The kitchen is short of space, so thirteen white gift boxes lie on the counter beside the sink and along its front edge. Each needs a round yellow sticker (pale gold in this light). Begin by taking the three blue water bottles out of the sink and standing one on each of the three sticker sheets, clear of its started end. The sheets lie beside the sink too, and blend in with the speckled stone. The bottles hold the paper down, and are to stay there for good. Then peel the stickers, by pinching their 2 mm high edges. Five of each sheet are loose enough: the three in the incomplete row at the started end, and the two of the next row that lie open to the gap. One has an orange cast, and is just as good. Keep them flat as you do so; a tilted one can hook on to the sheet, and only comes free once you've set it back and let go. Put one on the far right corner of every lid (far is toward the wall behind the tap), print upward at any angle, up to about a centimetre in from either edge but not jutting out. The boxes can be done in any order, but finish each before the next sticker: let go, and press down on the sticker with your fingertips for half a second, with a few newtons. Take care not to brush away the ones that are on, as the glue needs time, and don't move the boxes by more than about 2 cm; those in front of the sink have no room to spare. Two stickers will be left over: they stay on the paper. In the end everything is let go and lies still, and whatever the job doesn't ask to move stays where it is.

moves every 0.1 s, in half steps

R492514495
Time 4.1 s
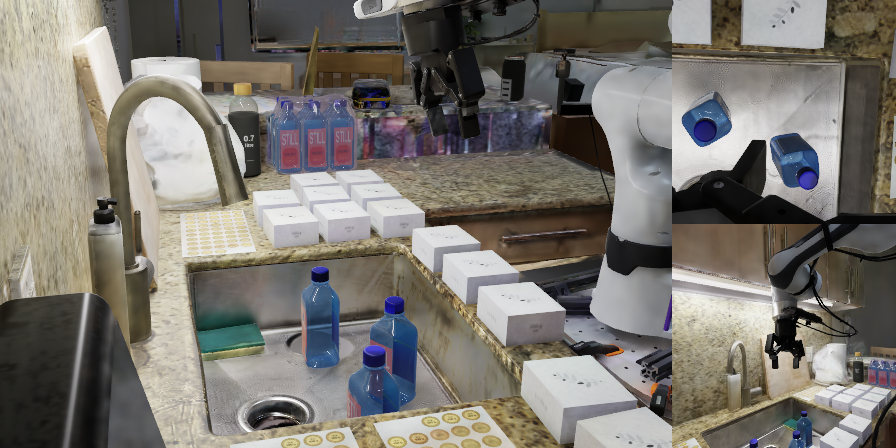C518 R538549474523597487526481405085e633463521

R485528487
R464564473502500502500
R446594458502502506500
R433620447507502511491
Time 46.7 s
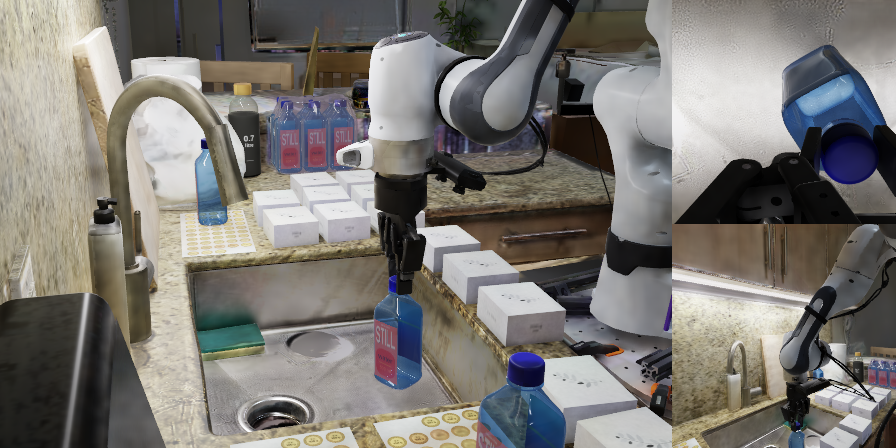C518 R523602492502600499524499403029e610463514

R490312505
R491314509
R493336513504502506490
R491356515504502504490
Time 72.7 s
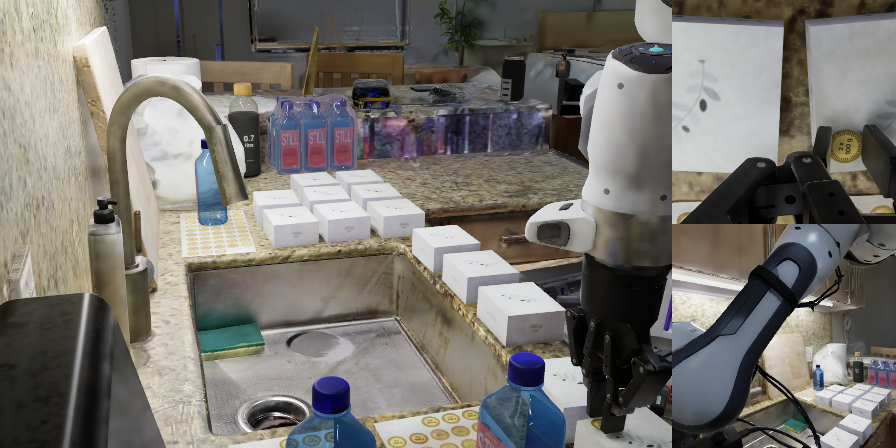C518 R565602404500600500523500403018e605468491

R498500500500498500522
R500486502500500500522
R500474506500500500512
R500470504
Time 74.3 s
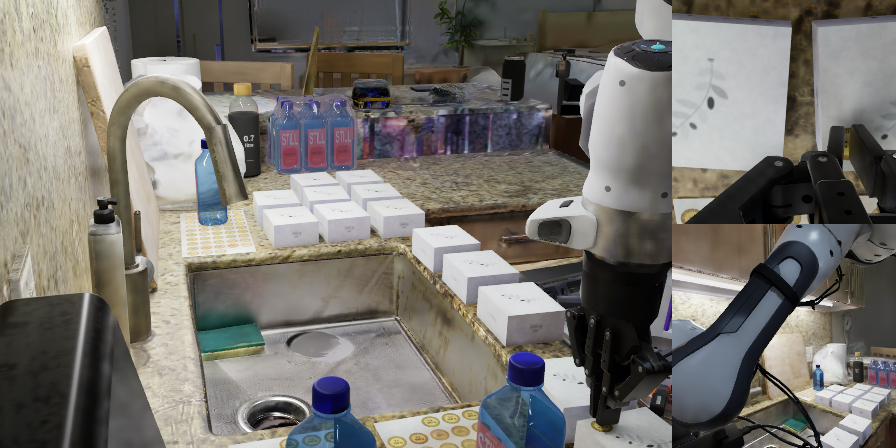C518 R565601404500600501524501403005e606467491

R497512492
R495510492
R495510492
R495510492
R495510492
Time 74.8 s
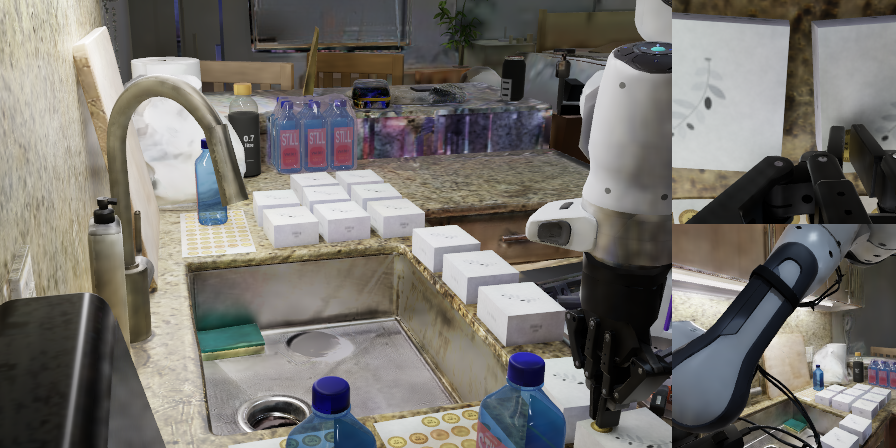C518 R565602404500600500524501403005e606468491

R498508494
R498508494
R498508496
R498508496
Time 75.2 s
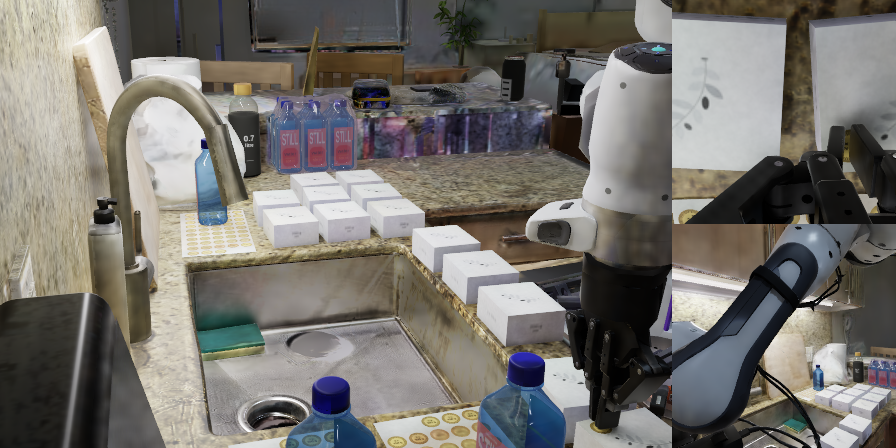C518 R565602404499600500523500403005e605468491

R500508496
R500508496
R500508496
R500508496
R500508496
R500508496
R500508496
R498490500
R496472502
R472452520
R447434539
R409434566500498498514
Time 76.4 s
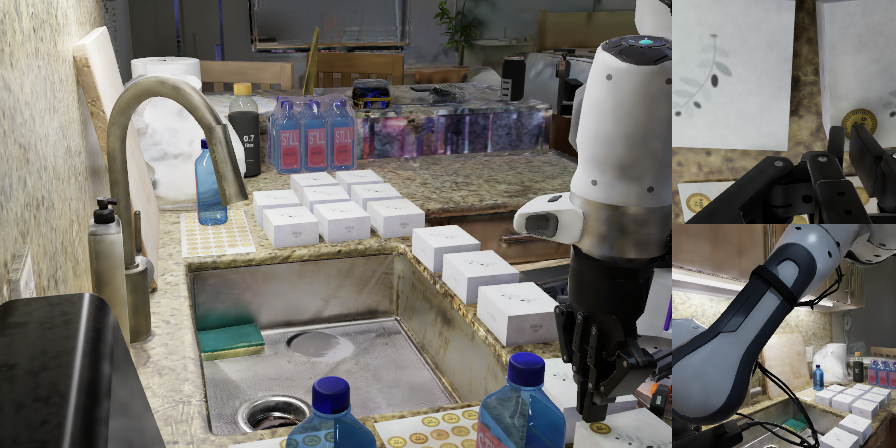C518 R560599405498600499522500403006e605467492

R385442584502496498506
R368454581502496496512
R361466568501496494500
R356472536501494494516
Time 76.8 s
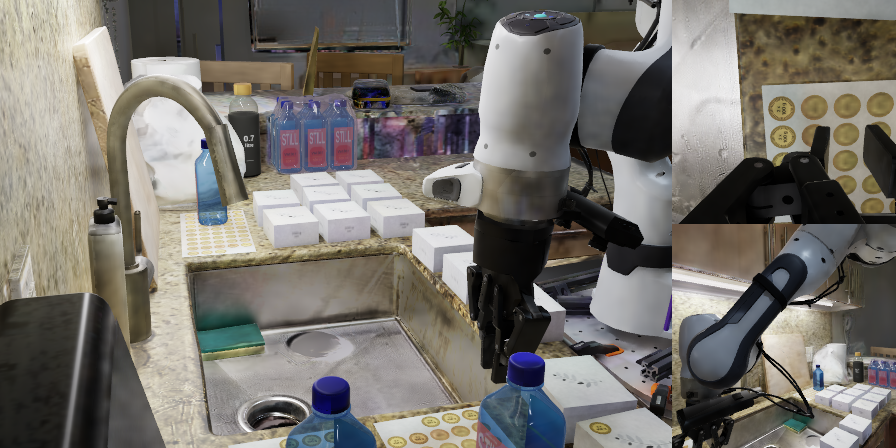C518 R538595417496600500522500403021e602467495

R352478508501494492509
R348486484501494492516
R343494473501494492508
R355518470501494492509
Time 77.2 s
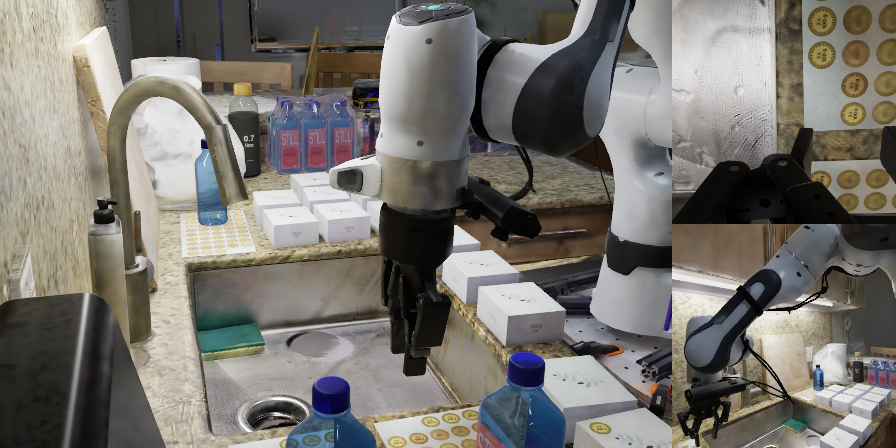C518 R515594418497600499523499403038e592472491

R367540471503492492500
R404566478503492494500
R436584481503492494500
R467572485504494496500
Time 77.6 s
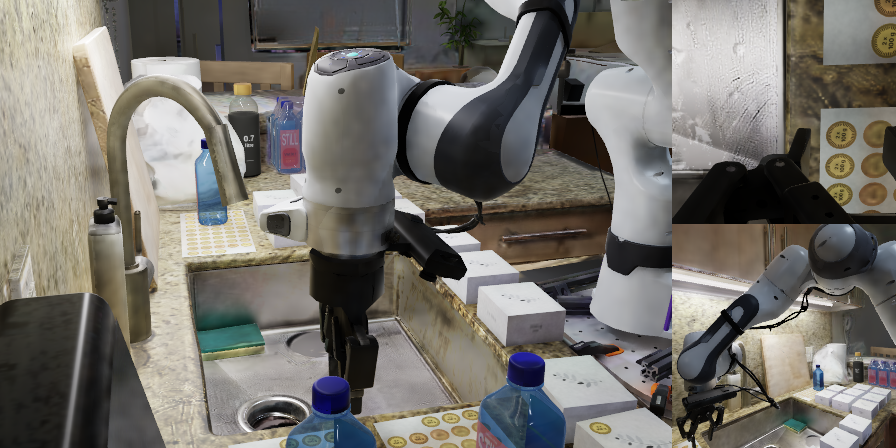C518 R501606416499600500523500403040e579481485

R481552486500494498500
R487518487
R489494491
R491478493
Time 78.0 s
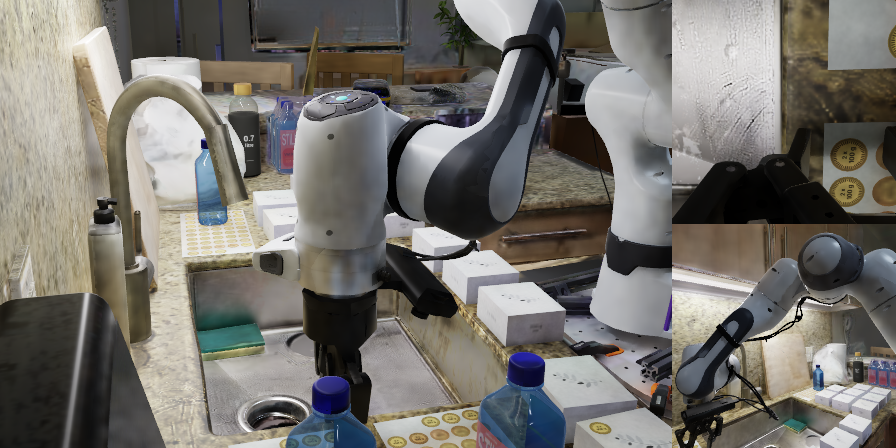C518 R500613415500600500524500403040e575485482

R491478493
R491482493
R491486493
R494492495
R498498498
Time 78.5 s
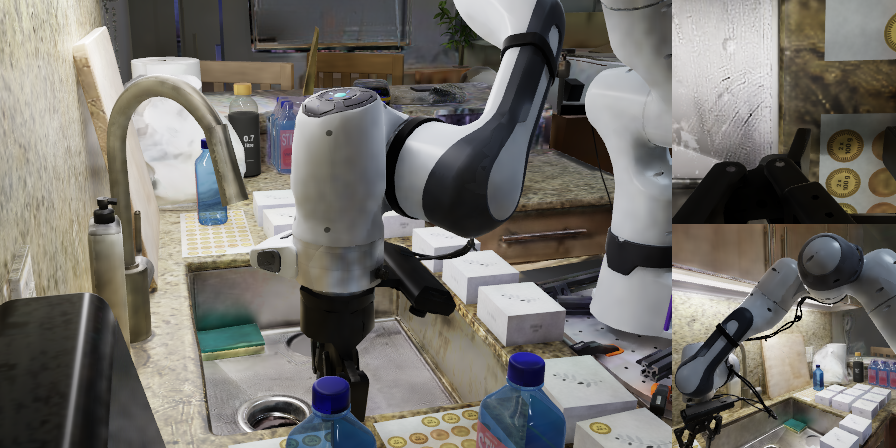C518 R500613415499600500524500403040e575485482

hold
R498498498
R498496498
R498496498
R498494498
R498494498
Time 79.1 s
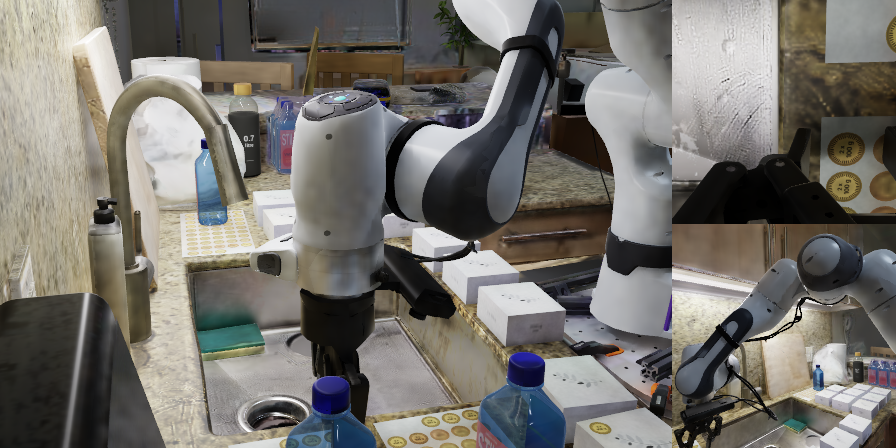C518 R500613415500600500525500403040e575485482

R498494498
R498496498
R498496498
R500496498
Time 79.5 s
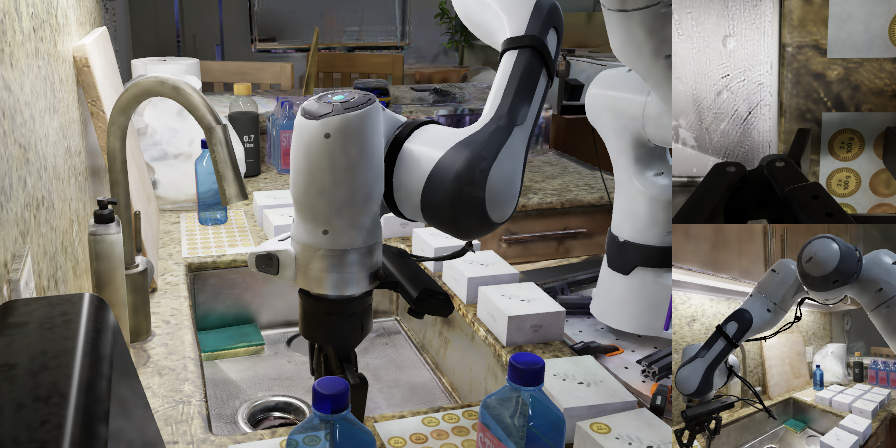C518 R499613415499600500526500403040e575485482

hold
R504498500
R504498502
R504498502
R502498502
R504498502
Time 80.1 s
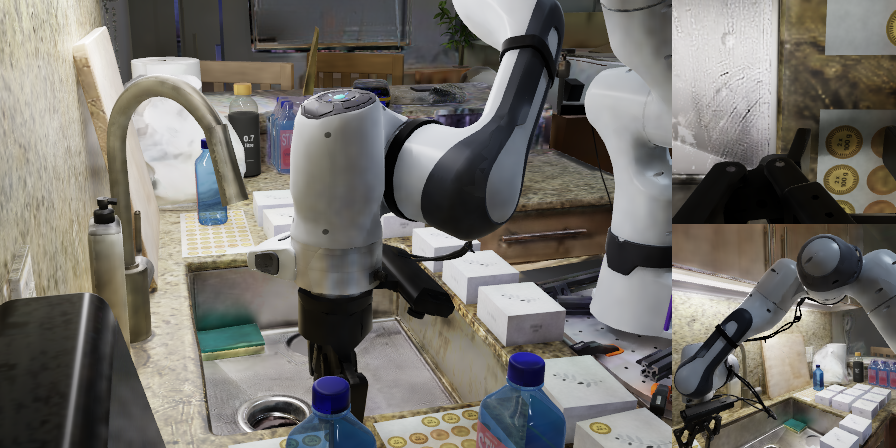C518 R499613414499600500526500404040e575485482

R504500502502502498469
R504502502502500498469
R502502500500500498472
R500502502500502498482
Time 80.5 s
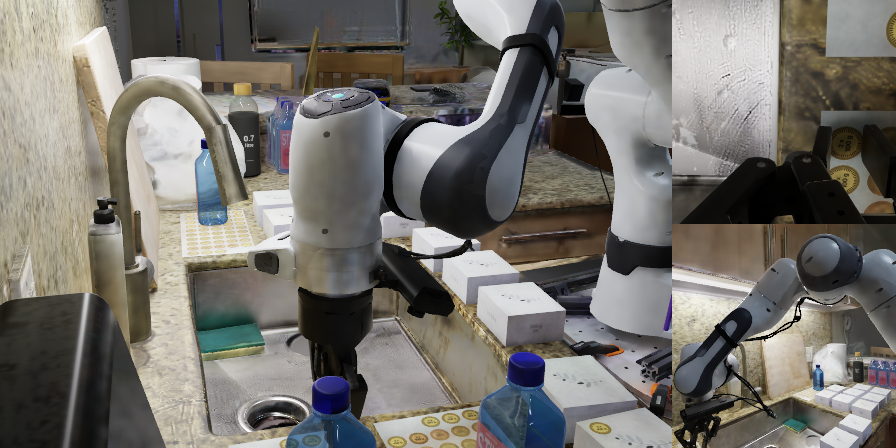C518 R499613414500600500526500403018e575485482

R502502500500502498491
R502502500500500498491
R506492503500500498491
R511482507
R511468507
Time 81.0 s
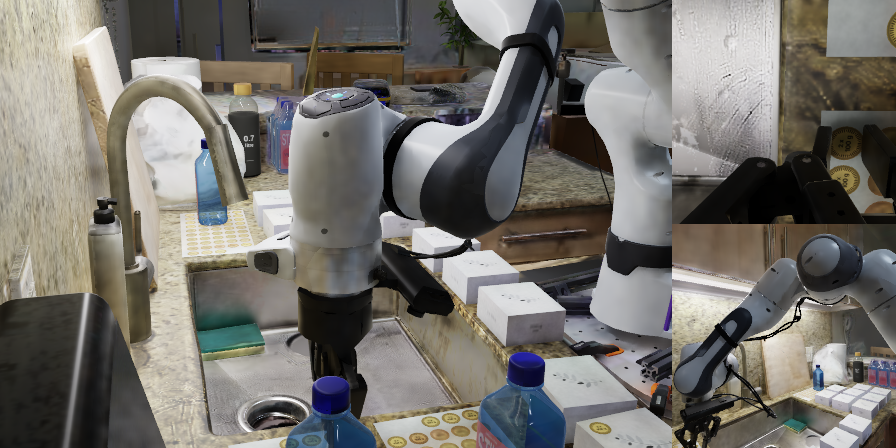C518 R499613414500600500526500403018e575485482

R511454507
R511436507
R511424507
R510420505
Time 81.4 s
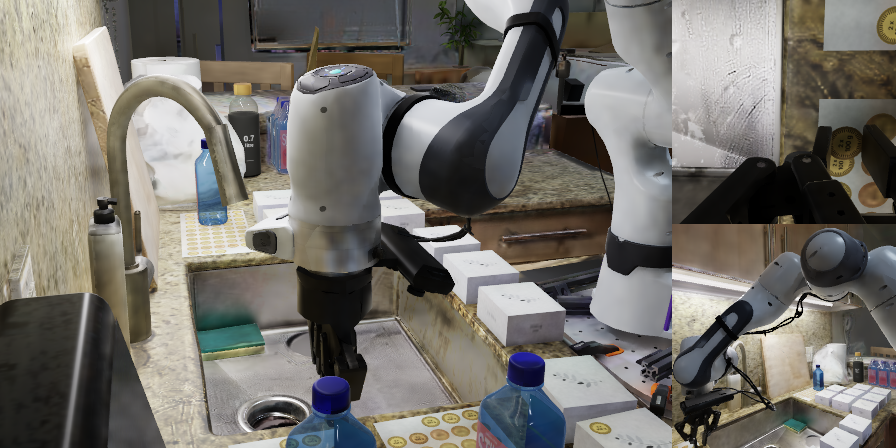C518 R499606415500600501526501403018e577483483

R510424505
R510438505
R510452505
R510470503
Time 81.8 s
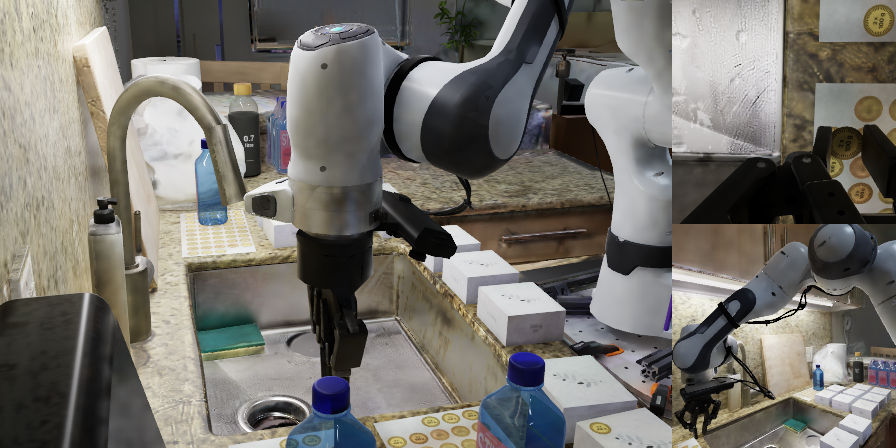C518 R499598415500600501526501403018e580480485

R510482503
R510488503
R510490503
R508490503
R508490503
R508490503
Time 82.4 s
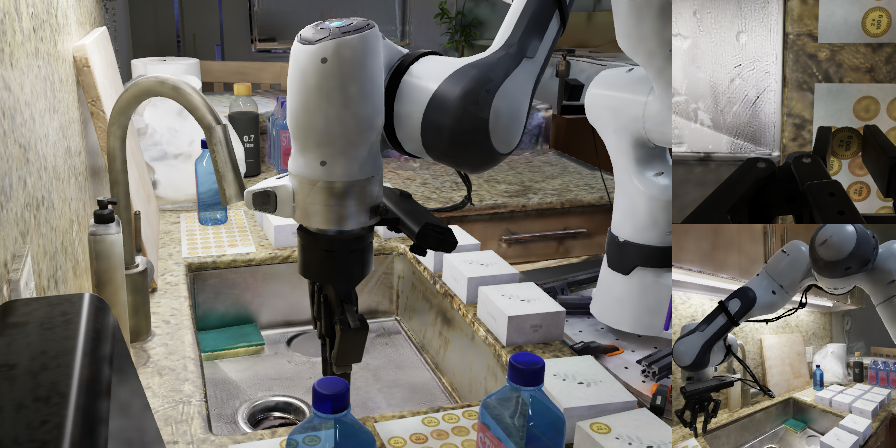C518 R499597415500600501526501403018e580480486

R508490503
R506494503
R506498505
R504502506
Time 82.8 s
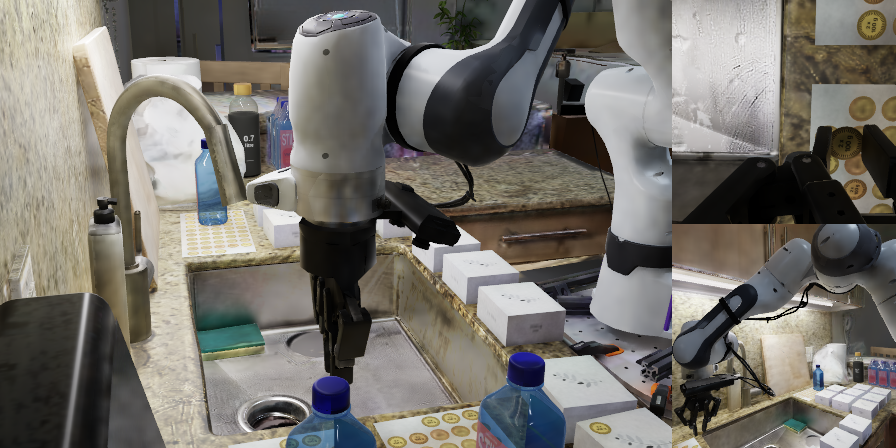C518 R500596415501600500526500404018e581479486

R502504504
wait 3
R498500496
R498500496
R496500496
R496500498
R496500498
R496500498
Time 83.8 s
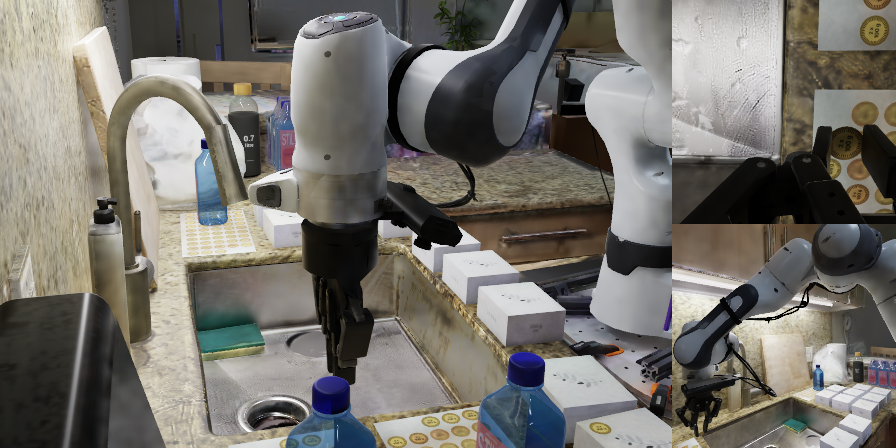C518 R501596416501600500526500404018e581479486

hold
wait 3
R516500505
R535498509
R576496522
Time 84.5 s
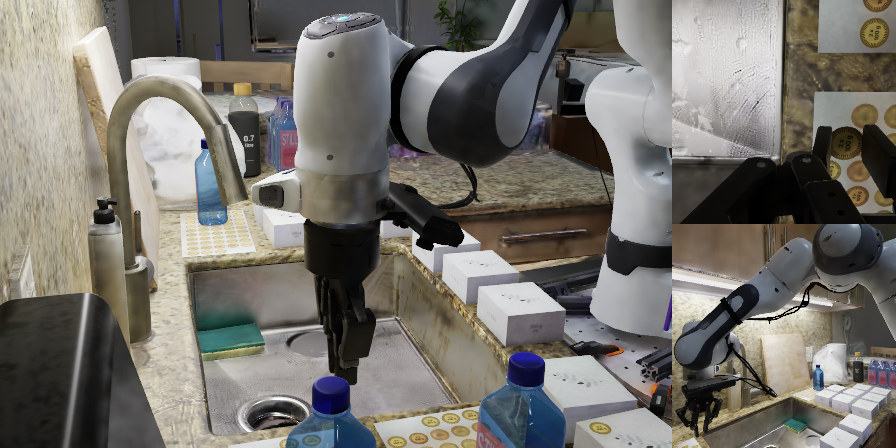C518 R502596416501600500527500404018e583478487

R615492533
R648488544
R667484550
R675480556
